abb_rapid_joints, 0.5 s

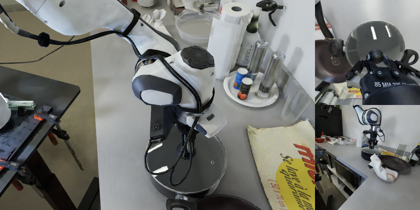R joints 1 39 7 -98 -7 137 -6, 671 80 143, 0 1 -100, -30 95 0, 48. Camera 730 -351 813, -22 63 -75, 95 32 0
MoveAbsJ [0.7,38.6,6.5,-97.9,-6.5,137.5,-6.3], vmax, fine, tool0;
g_MoveTo 48.1;

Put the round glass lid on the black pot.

MoveAbsJ [0.7,38.5,6.5,-97.8,-6.6,136.9,-6.3], vmax, fine, tool0;
g_MoveTo 88.0;
